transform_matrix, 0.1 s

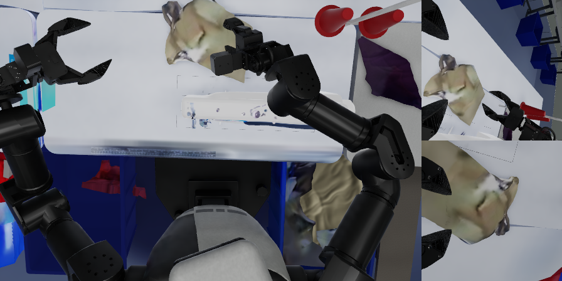R 545 -35 157, 30 39 -87, 93 10 36, 56. L 519 272 318, 40 -74 -53, -88 -47 0, 91. Camera 446 9 1176, -20 0 -98, 0 -100 0
right matrix: -0.229 0.927 0.297 0.545 0.915 0.100 0.391 -0.035 0.333 0.361 -0.871 0.157; gripper: 0.056
left matrix: 0.250 -0.880 0.404 0.519 -0.471 -0.475 -0.743 0.272 0.846 -0.004 -0.534 0.318; gripper: 0.091

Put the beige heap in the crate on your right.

right matrix: -0.229 0.927 0.297 0.545 0.915 0.101 0.391 -0.035 0.333 0.361 -0.871 0.157; gripper: 0.055
left matrix: 0.251 -0.881 0.402 0.518 -0.470 -0.474 -0.745 0.272 0.846 -0.002 -0.533 0.317; gripper: 0.092
